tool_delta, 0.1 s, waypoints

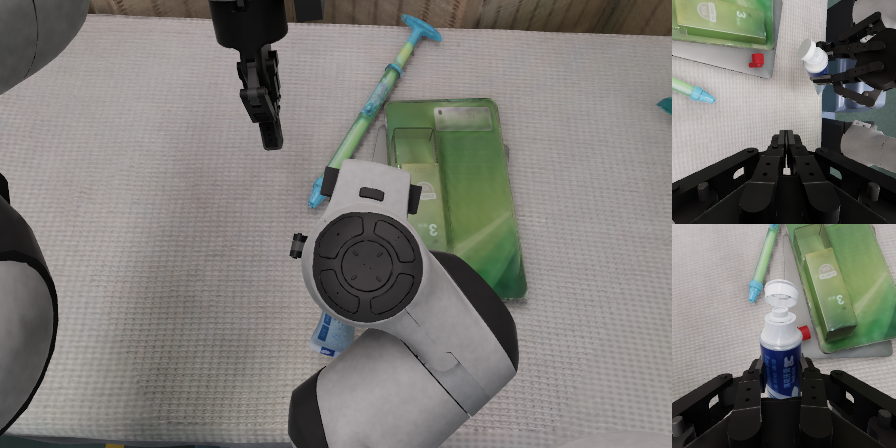R 18 649 274, 0 91 40, 98 9 -19, 28. L -74 572 395, 11 86 -50, -2 -50 -87, 1. Camera 840, 0 90 44, 100 0 0

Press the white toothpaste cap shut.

R508510488500509484473 L549486490487492497499
